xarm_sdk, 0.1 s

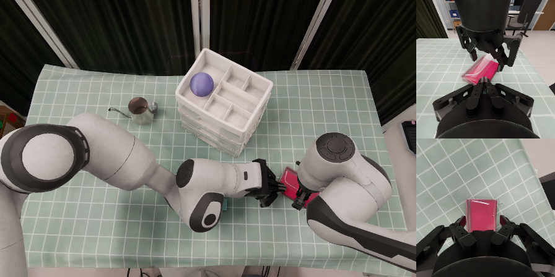R 348 -349 32, -5 -12 -99, -85 52 -2, 85. L 354 -278 32, 2 -82 -57, -100 -2 -1, 1. Camera 175 -64 878, 37 0 -93, 1 -100 0
right.set_servo_cartesian([348.1, -349.1, 32.3, -179.1, -7.4, -121.6])
right.set_gripper_position(848)
left.set_servo_cartesian([354.1, -278.0, 32.0, -179.3, -55.4, -89.4])
left.set_gripper_position(13)

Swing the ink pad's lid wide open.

right.set_servo_cartesian([368.9, -360.0, 42.8, -177.0, -6.1, -121.8])
right.set_gripper_position(850)
left.set_servo_cartesian([355.1, -275.9, 27.3, -180.1, -55.0, -88.7])
left.set_gripper_position(2)
